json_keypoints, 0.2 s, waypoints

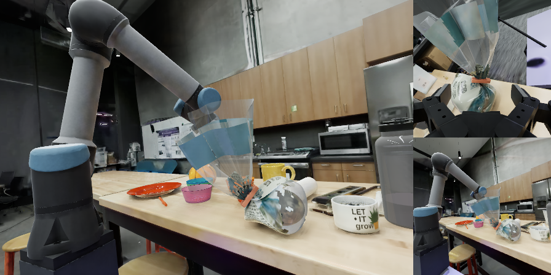R 280 -298 175, -75 -49 -44, -21 81 -55, 85. Camera -289 -547 207, 88 47 3, 47 -88 -11
{"arm": {"points": [370.1, -239.0, 227.2, 290.9, -340.5, 203.6, 268.7, -255.9, 146.0]}}

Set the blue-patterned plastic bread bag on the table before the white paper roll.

{"done": true}
